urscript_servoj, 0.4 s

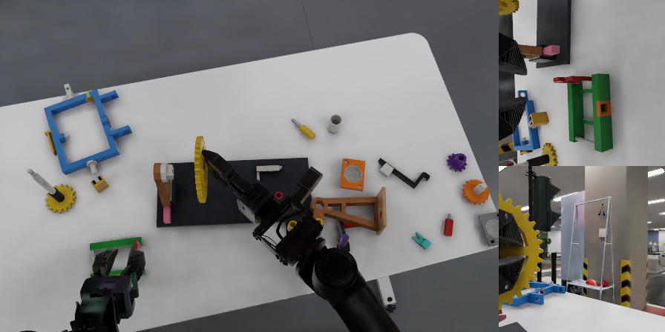R joints -6 -15 21 -91 -102 15 3, 553 -11 149, 81 58 -3, -1 -4 -100, 12. L joints -94 64 -139 -139 -87 14 -62, 396 173 127, 71 -9 -70, 12 99 0, 27. Camera 149 -28 1099, 36 -7 -93, -18 -98 0
servoj([-0.1019, -0.2562, 0.3709, -1.5838, -1.7753, 0.2589, 0.0540]) # right
rq_move(223) # right
servoj([-1.6480, 1.1149, -2.4218, -2.4290, -1.5145, 0.2454, -1.0861]) # left
rq_move(182) # left

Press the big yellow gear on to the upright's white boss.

servoj([-0.1440, -0.2386, 0.4480, -1.5206, -1.7978, 0.2238, 0.1109]) # right
rq_move(255) # right
rq_move(179) # left
